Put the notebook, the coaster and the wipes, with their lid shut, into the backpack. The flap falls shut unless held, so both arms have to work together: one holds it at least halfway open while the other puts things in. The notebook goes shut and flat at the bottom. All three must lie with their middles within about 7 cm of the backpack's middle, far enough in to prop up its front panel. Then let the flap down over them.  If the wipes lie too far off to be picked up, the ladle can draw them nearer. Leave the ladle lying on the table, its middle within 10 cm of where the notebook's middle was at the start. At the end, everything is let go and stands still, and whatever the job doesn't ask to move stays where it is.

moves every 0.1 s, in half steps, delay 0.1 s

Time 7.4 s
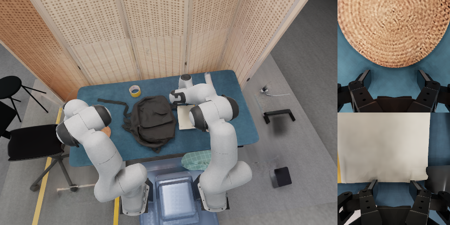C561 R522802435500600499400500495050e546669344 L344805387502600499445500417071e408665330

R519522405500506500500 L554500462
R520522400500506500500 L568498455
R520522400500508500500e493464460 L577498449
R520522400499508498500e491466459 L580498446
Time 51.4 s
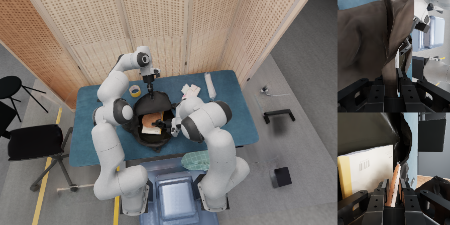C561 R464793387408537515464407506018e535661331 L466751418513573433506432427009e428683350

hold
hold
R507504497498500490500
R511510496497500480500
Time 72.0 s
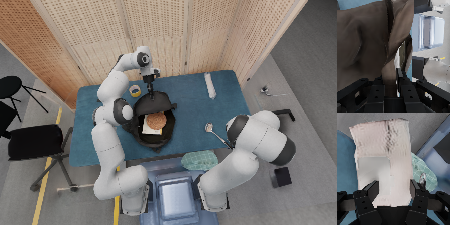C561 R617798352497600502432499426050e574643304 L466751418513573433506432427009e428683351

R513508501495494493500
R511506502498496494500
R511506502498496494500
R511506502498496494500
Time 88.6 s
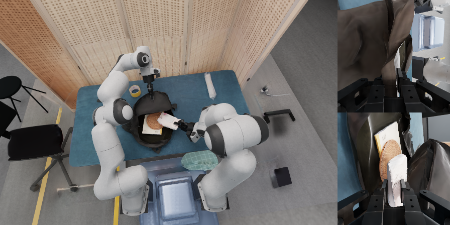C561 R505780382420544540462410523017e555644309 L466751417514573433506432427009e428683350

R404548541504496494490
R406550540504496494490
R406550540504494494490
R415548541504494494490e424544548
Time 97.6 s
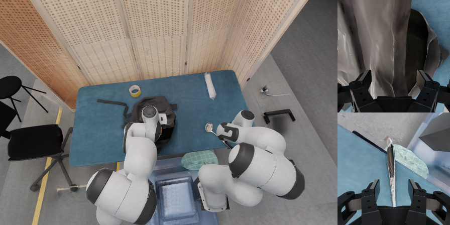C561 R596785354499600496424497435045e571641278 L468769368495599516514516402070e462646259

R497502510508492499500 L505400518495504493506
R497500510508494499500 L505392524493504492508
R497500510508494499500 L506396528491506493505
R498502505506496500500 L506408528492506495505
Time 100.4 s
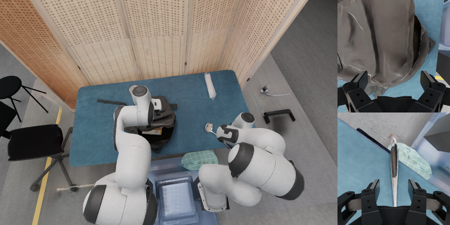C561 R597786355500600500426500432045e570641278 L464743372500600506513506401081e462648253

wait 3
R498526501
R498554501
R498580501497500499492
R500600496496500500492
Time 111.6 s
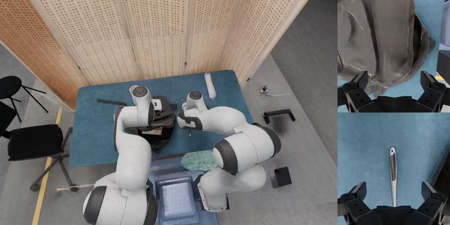C561 R531776383501600499400501496085e560641295 L464742372499600507513507401081e462649252

R497500503
R498498505
R498498505
R498498505
hold
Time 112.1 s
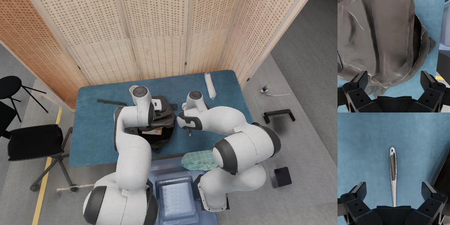C561 R531776383501600499400501495085e560641296 L464742372499600507513507401081e462649252

done
